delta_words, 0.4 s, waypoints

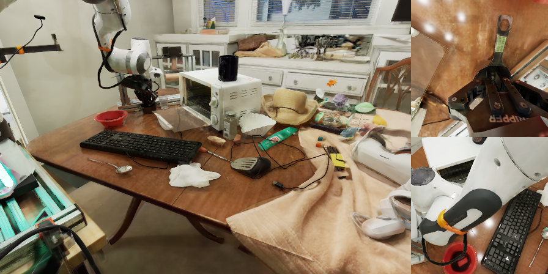R -321 384 1117, -10 97 20, -90 -18 40, 17. Camera 417, -1 46 89, 100 3 0

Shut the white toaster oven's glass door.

R right 1 down 2 away 3 tipaway 1 open 15
